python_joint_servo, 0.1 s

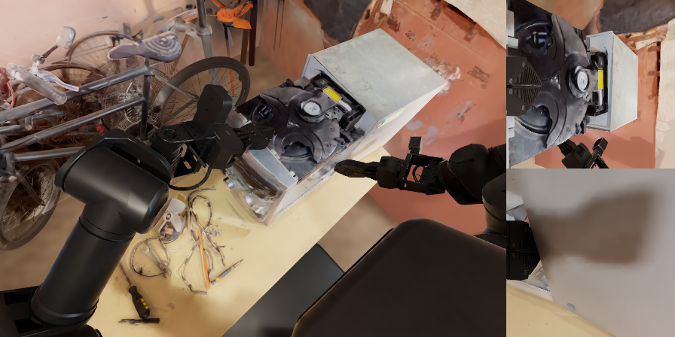R joints -47 -109 116 -129 -157 -11 32, 262 -374 89, 75 35 -56, -55 -12 -82, 0. L joints -68 27 -59 -110 54 53 -31, 393 -163 335, -2 -84 -54, -100 4 -2, 0. Camera 172 54 816, 33 -26 -91, -62 -78 0
right.servo_j([-0.820, -1.904, 2.031, -2.247, -2.746, -0.184, 0.550])
right.gripper.move(0.000)
left.servo_j([-1.179, 0.479, -1.030, -1.922, 0.942, 0.930, -0.549])
left.gripper.move(0.000)

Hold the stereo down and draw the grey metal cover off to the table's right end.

right.servo_j([-0.822, -1.915, 2.024, -2.238, -2.747, -0.170, 0.549])
left.servo_j([-1.177, 0.489, -1.044, -1.914, 0.941, 0.953, -0.547])
